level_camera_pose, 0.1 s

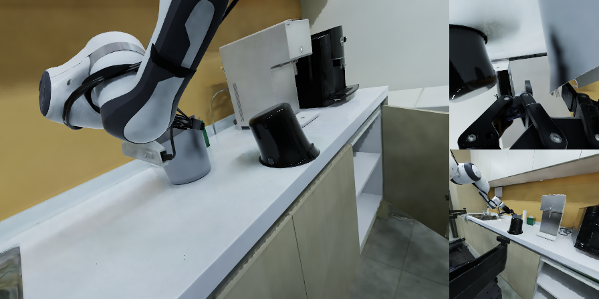R -114 110 607, 46 42 78, -80 -20 57, 42. Camera 656, -8 31 95, 97 25 0
R471528402546542578420480557042

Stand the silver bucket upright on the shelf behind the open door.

R470528403544540580420476555042
